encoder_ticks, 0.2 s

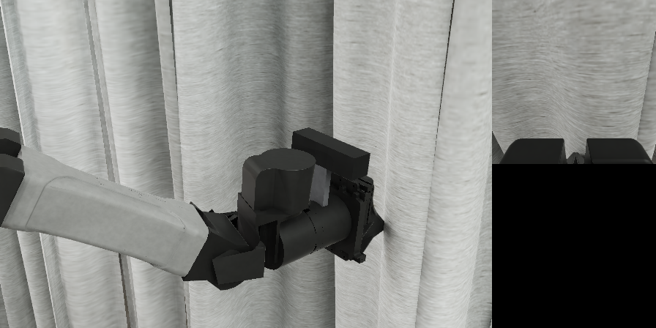R joints -29 117 86 28 -17 0, 564 -250 241, 98 -19 -4, -20 -98 -2, 0. Camera -36 -528 624, 70 58 -42, 64 -77 0
1722,3381,3029,2368,1850,2051,0

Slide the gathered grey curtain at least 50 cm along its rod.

1658,3491,3210,2308,1837,2053,0
